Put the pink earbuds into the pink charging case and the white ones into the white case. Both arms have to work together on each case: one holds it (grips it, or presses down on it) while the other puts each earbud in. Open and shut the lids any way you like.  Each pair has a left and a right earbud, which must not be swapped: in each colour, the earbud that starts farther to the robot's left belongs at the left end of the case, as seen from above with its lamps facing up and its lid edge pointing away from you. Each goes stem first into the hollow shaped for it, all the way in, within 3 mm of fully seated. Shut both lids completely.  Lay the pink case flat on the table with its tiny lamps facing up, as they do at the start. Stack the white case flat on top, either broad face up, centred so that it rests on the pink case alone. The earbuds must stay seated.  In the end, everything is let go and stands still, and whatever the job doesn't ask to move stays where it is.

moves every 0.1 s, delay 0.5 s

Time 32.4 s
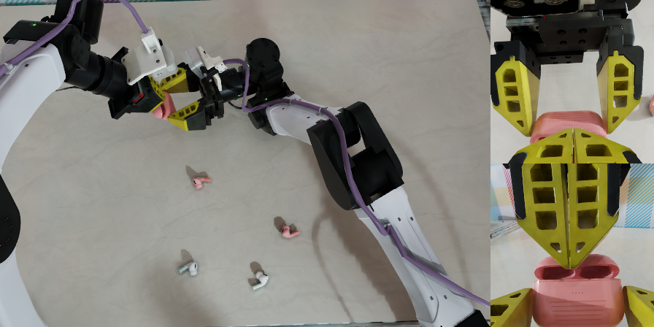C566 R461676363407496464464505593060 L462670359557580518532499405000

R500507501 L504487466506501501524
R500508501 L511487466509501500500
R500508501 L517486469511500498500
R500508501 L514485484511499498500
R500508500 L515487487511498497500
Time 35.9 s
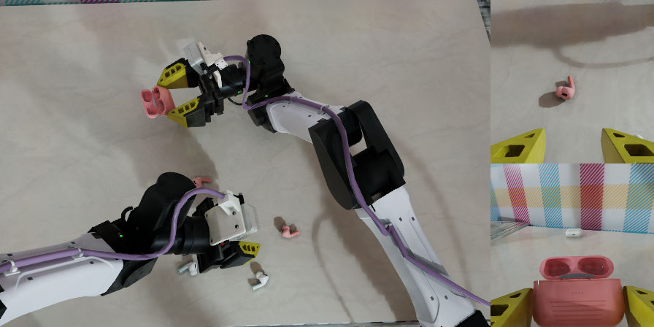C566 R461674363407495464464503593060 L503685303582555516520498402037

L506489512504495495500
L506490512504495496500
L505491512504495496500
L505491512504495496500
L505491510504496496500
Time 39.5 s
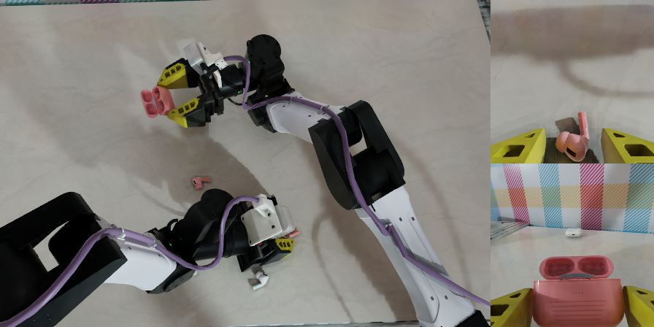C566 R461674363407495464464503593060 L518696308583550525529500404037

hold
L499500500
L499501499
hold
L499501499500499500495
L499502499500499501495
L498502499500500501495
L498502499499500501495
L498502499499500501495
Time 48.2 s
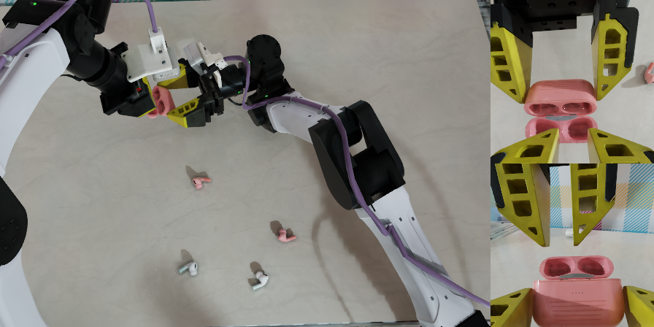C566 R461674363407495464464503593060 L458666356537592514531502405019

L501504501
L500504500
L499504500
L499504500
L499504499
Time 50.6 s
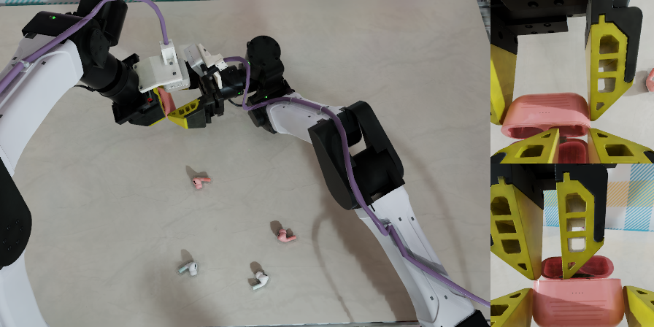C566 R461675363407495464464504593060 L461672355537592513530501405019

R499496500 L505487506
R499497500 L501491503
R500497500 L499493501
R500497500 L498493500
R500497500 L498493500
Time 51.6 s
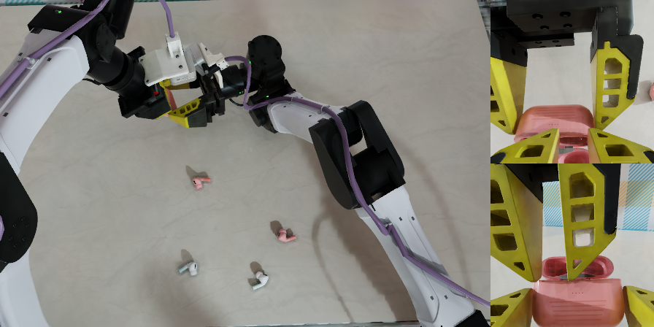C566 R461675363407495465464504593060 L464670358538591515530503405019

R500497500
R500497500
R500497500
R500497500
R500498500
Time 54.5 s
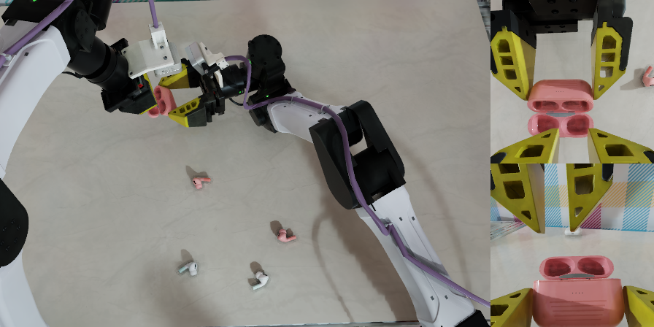C566 R461675363407495465465504593060 L459664356536592515533502406019

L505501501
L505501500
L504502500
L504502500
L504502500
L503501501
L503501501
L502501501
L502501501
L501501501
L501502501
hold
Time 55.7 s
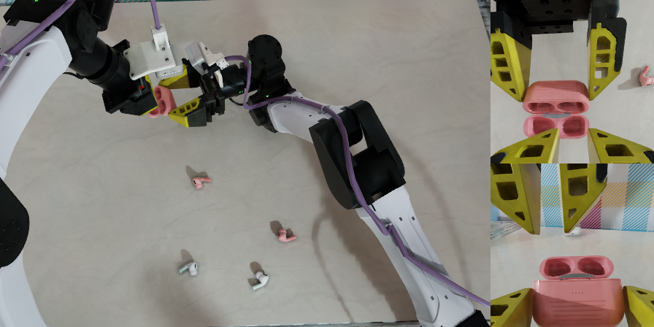C566 R461675363407495465465504593060 L459664356536592514531502405019

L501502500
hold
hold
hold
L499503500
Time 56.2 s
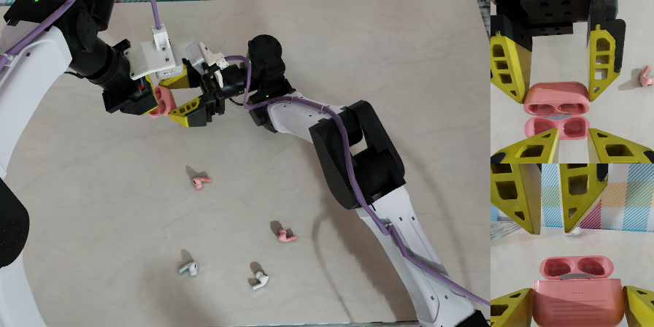C566 R461675363407495465465504593060 L460664356537592514531502405019

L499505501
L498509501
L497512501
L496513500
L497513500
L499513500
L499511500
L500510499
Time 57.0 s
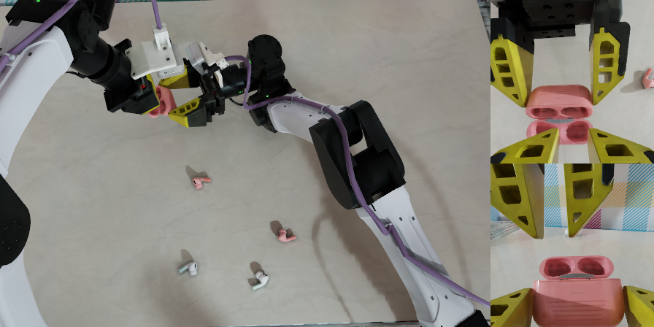C566 R461674363407495465465503593060 L460665357537592515531503405019

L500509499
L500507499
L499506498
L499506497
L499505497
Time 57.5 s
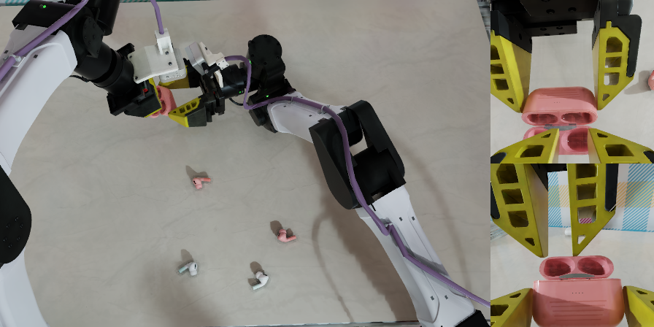C566 R461674363407495465465503593060 L460668357537592515530503405019

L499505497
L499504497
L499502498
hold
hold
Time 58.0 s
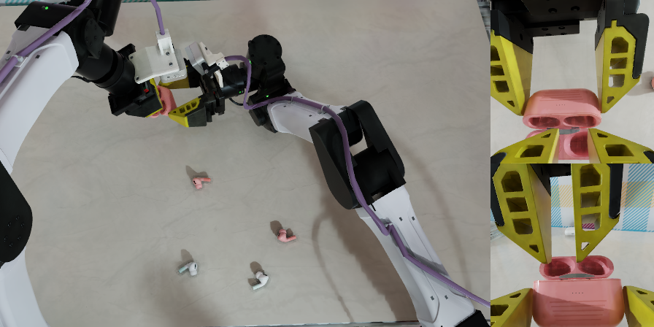C566 R461674363407495465465503593060 L460669358537592515530503405019

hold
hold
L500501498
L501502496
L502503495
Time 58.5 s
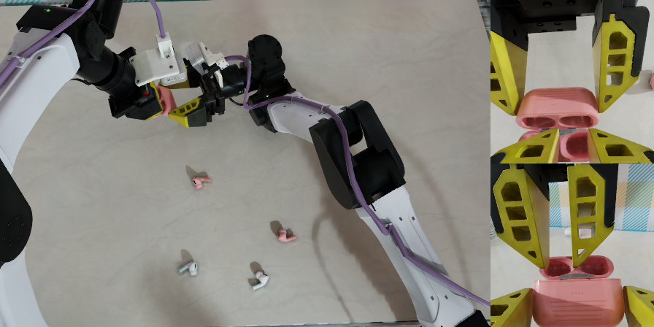C566 R461674363407495465465503593060 L460670357537592514530502405019

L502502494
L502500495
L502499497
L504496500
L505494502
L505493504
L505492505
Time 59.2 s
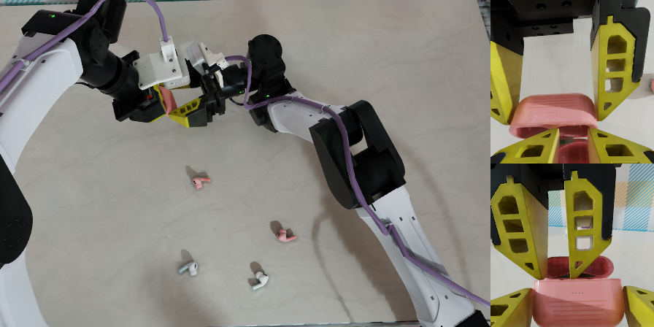C566 R462675363407496464464503593060 L461672357539591514530502405019

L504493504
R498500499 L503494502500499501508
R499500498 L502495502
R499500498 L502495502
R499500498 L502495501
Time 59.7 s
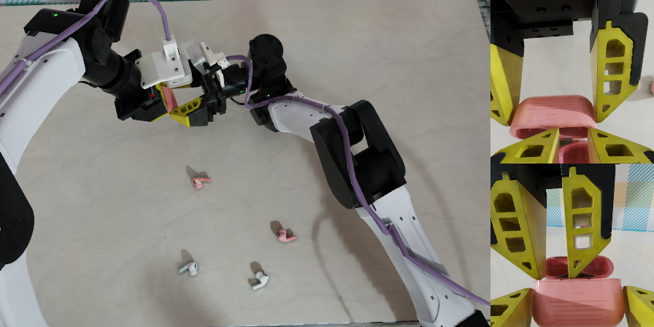C566 R462675364407495465464503593060 L462671357538591514530503405019

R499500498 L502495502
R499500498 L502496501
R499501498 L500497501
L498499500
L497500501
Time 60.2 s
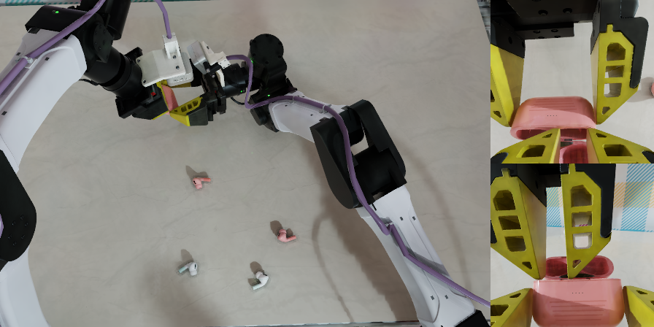C566 R462674364406495465465503594060 L463671358538592514530502405017

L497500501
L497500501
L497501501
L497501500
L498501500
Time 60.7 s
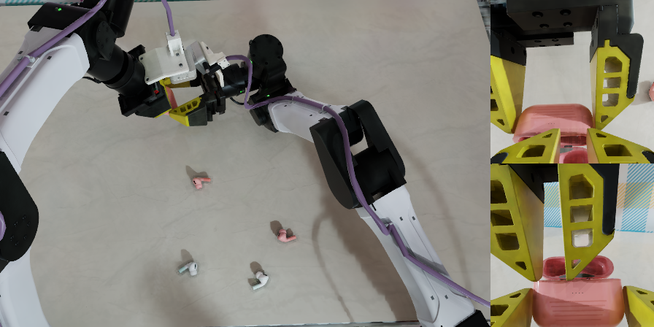C566 R462674364406495465465503594060 L464670358538592514530502405017

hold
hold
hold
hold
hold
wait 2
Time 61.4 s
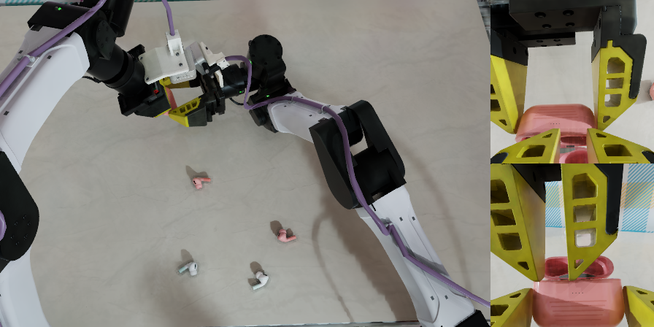C566 R462674363407495465465503594060 L464670358537592514530503405017

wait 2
L496493498
L491487497
L484475494
L478462494
L481462496503501499500
L489466492503502499500
L497471487502503499500
L510474479502503500521
L522474473502503501521
L523476474502502501511
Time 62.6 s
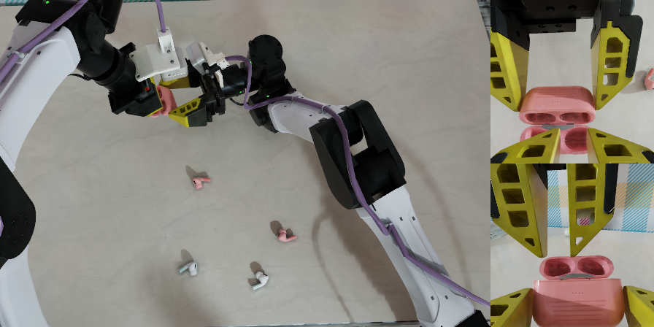C566 R462674363407495465465503594060 L459667357536593512532500405017

R506500500 L527484468500501502500
R512499500499501500490 L525491467498499503500
R518498501500502500490 L526494465498498504500
R514495500 L519490476
R525490501503503502490 L519490477502498502500
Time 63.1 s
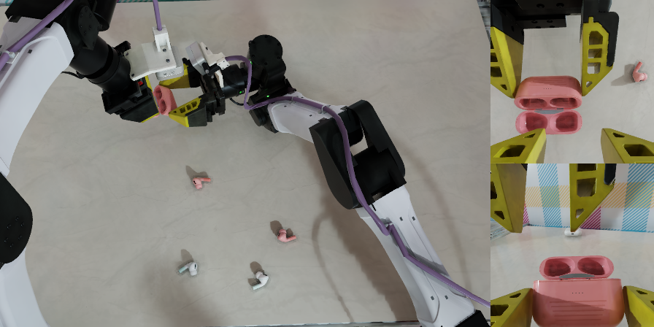C566 R462674363407495465465503594060 L461663353535593510530499405037

R535487499503504502490 L520492477502497502500
R543487496503505501490 L525495473502497502500
R533487498504504502490 L521492480503498501500
R533485496505503502490 L521493482504498500500
R534487493505503502490 L522494482505497500500
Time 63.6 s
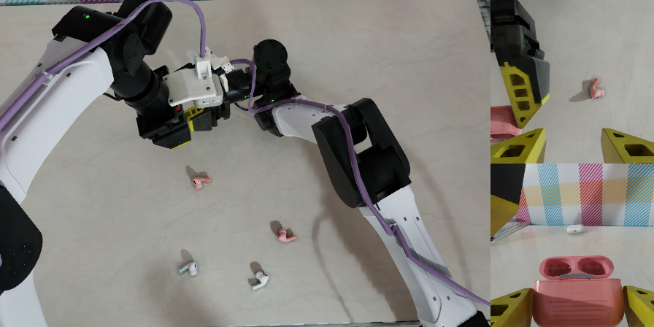C566 R464676362406496466466507594060 L473665341530595503527494404037

R541489489503503501490 L526498477505497501500
R531490493503502501490 L521494483505498500500
R526495503504503501490 L522495484505497500500
R521502509503503500490 L522497485506496500500
R522509512501503500490 L526503480505496501500
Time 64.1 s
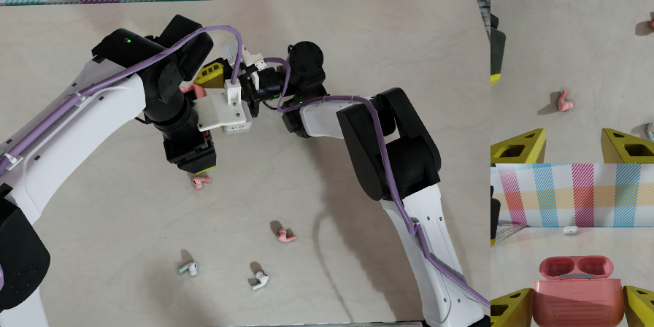C566 R478672362404495473473506596060 L482668332525597498527491404037

R518509509 L521499484505498500500
R512512511 L522501485505497499500
R504518512500501499490 L522506486505496500500
R500523515 L525512481504496501500
R499526513 L522508486504498500500
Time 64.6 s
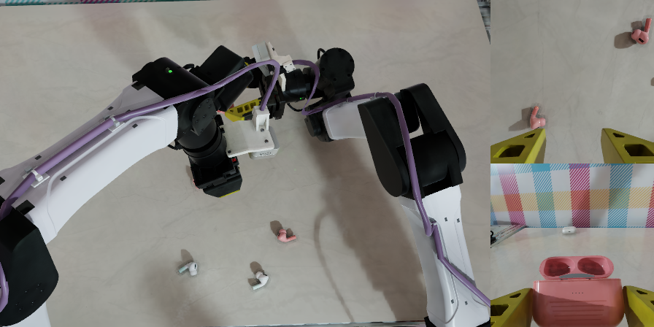C566 R489669362403495478478504597060 L493673321519598498528492404037

R500528510496501498490 L520512488503498500500
R501529507494501498490 L517516491503497501500
R501528506494501498490 L517519490502497502500
R501527506494500498490 L517517489502498502500
R501527506494501498490 L515513491503498501500
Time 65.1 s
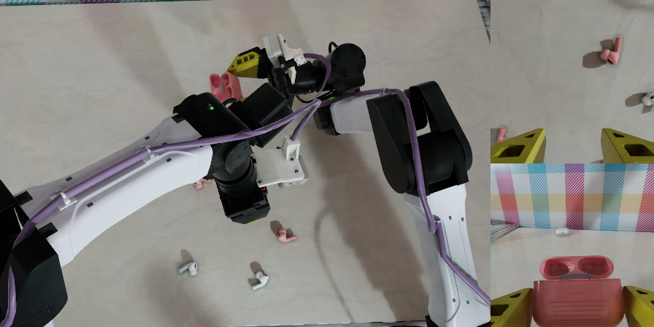C566 R491666365402494480480499598060 L502675313518598500527495404037

R501524506495501498490 L510509496503497500500
R502516504497500499490 L508508498503497500500
R502506503 L507509499502498500500
R502501502 L507510497
R501498500 L507510497
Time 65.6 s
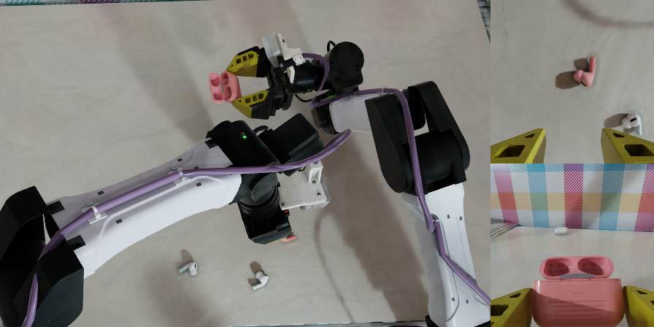C566 R491669366402495480480500598060 L509681307515599500528496404037

R500496499 L507509496
R500497498 L507509497502499501500
R500498498 L505507498
R500499498 L504506500
L503503502
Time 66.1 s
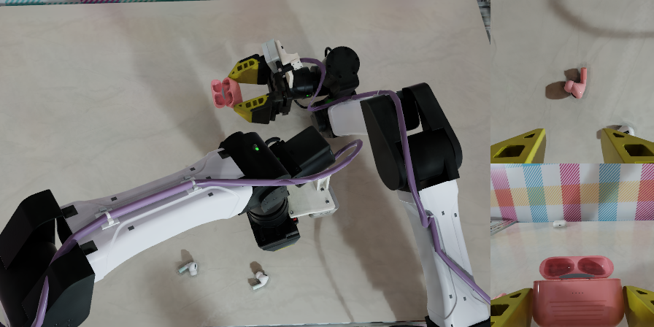C566 R492674368402495481481504598060 L512682306515599501529497404037

L503502503
L503502503
L503502502
L503502502
L502501501
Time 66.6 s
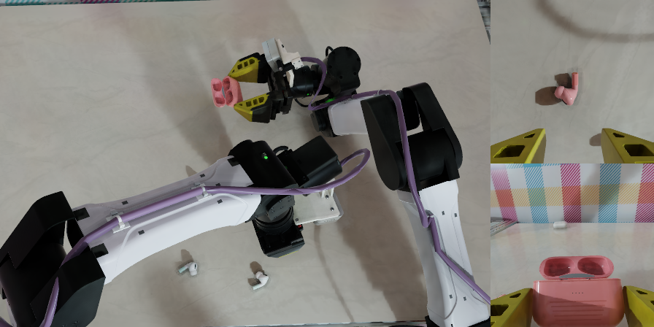C566 R492673367402495480480503598060 L513684304514599501529497404037

hold
hold
hold
hold
hold
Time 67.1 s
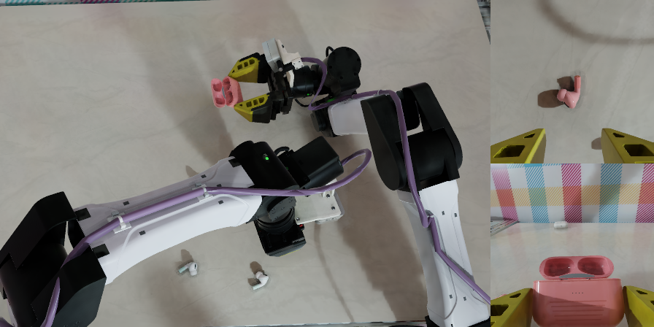C566 R492673367402495480480503598060 L514684305514599503530498405037

L497501499500500497500
L495500498500500494500
L492497498501499486500
L494485500503499477500
L499472504505499469500
L506467510506500464500
L511469511507501463500
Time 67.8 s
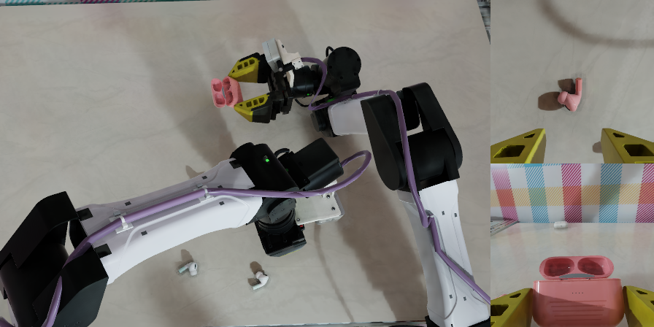C566 R492673367402495480480503598060 L513687305514599503530499405037

L512473509508503463500
L516473508508505471500
L518470510510506470500
L518467511511507468500
L512470509513507466500
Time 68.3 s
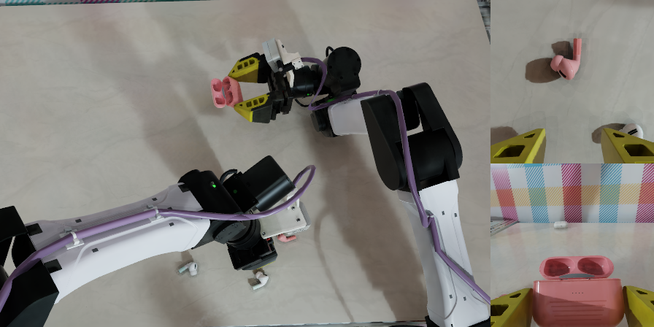C566 R492673367402495480480503598060 L504691301530595505534494406037

L513469510514508465500
L518467510517509464500
L520464511519509463500
L521462510519509467500
L520462511518509471500
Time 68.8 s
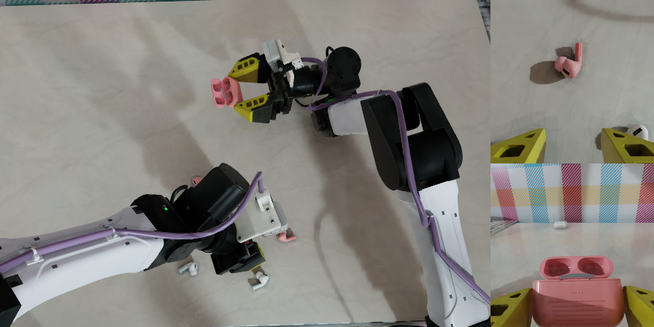C566 R492673367402495480480503598060 L502692301554584510532490406037

L519465511515507478500
L514472508511506485500
L510476505509505489500
L507480504507505492500
L506483503506504493500
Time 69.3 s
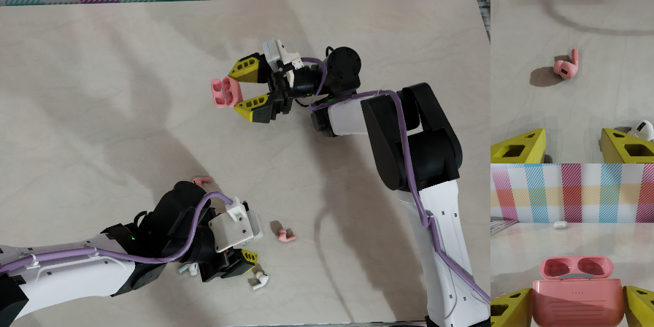C566 R492673367402495480480503598060 L502693301575564516527492404037

L504486502505503495500
L503489502504502496500
L501492501502501498500
L500494501
L500496501
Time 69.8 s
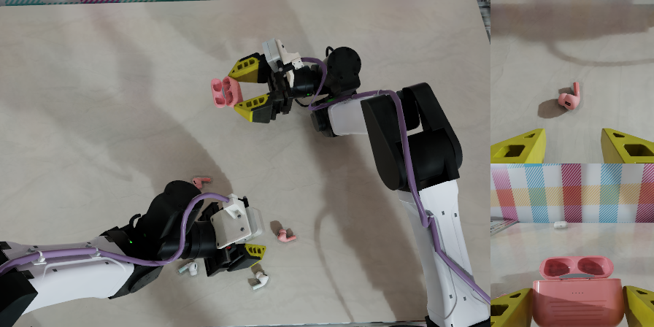C566 R492673367402495480480503598060 L505688303583553518523497403037

L500496501
L500497501
L500498501
hold
hold
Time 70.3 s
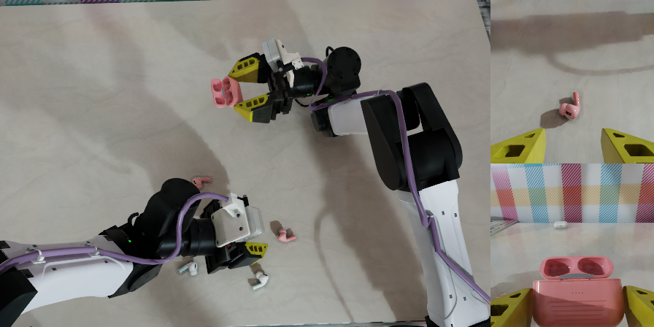C566 R492673367402495480480503598060 L506686304585550517520500402037

hold
L505506502
L510511503
L516517505
L520520508
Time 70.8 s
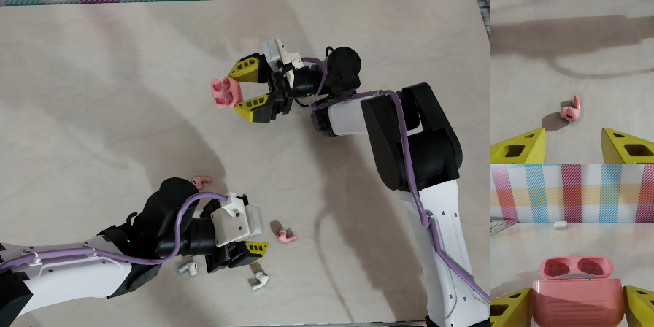C566 R492673367402495480480503598060 L506685304585549518520500402037

L522517509
L519509508502498498500
L517506508502497498500
L515507507501497498500
L515509507501497498500
L514510506500497499500
L513509505
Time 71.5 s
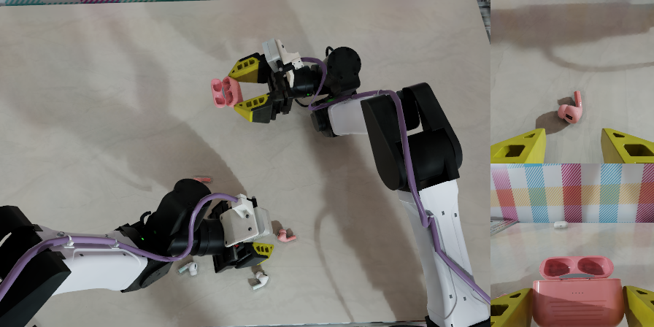C566 R492673367402495480480503598060 L510691305584551516519499402037

L513507505
L513509506
L511509505
L509507504
L508505503
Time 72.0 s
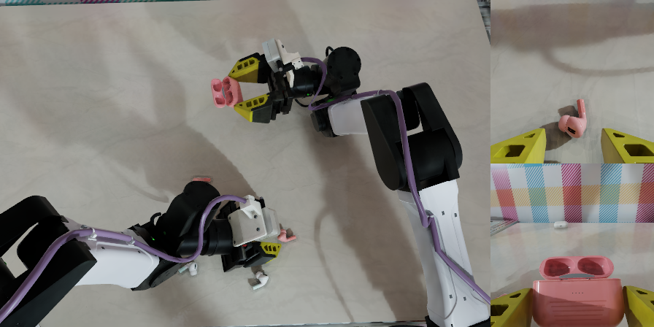C566 R492673367402495480480503598060 L512693306585551517519500402037

L507504503
L507504503
L507505503
L506504502
L503503502
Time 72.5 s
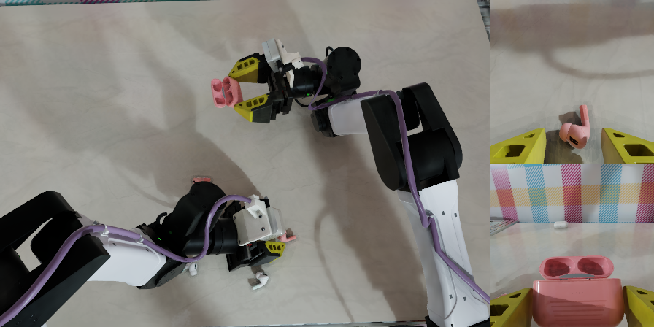C566 R492673367402495480480503598060 L514695306585550517520500402037

L501500502
hold
hold
hold
hold
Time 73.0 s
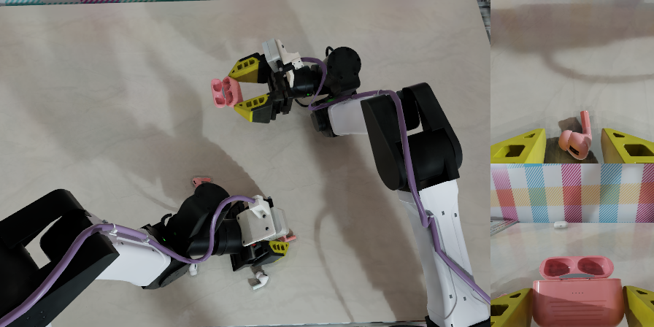C566 R492673367402495480480503598060 L516696307585550518521500402037

L500501499
L500502498
L500502497
L501502497
L500501497500501500495
L500502498500500500495
L499502498500500500495
L499502498500500500495
L499502498500500500495
L498502498499500501495
